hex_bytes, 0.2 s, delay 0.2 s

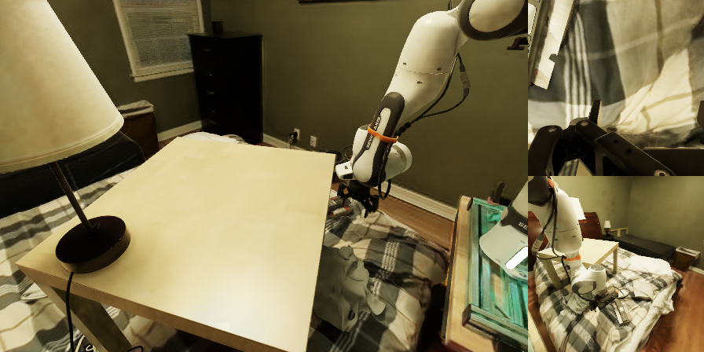R 318 675 719, 2 100 -2, 70 -2 -71, 87. Camera 818, -2 57 82, 100 4 0

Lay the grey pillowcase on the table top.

6D68D87E180B80B749011
